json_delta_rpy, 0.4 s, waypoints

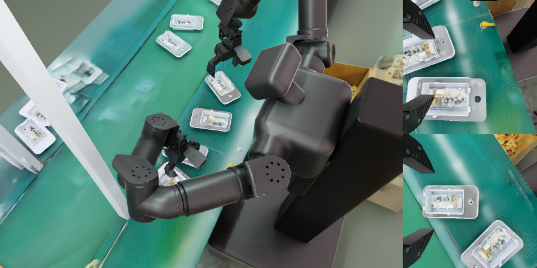R 332 -314 118, 5 -3 -100, 53 85 0, 107. L 284 142 73, -6 -15 -99, 28 95 -16, 108. Camera -8 586 1219, 23 -45 -86, -90 -44 -1

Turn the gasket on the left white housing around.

{"right": {"grip": 1.00}, "left": {"position": {"x": -1.8, "y": 75.2, "z": -15.8}, "rotation": {"roll": 9.4, "pitch": -0.7, "yaw": 0.0}}}
